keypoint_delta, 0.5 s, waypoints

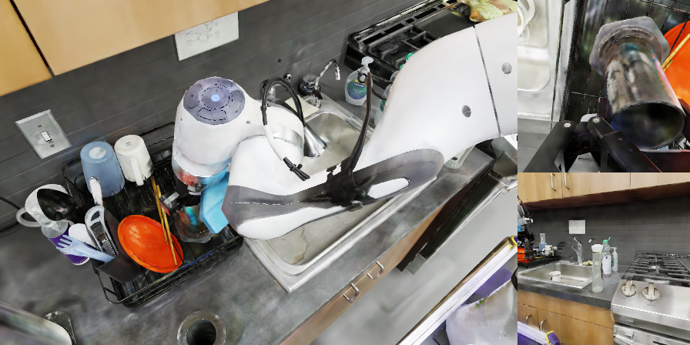R -136 573 393, -24 94 23, -69 0 -72, 64. Camera 875, 0 78 63, 100 0 0

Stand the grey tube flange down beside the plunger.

R502417497476501468532501526
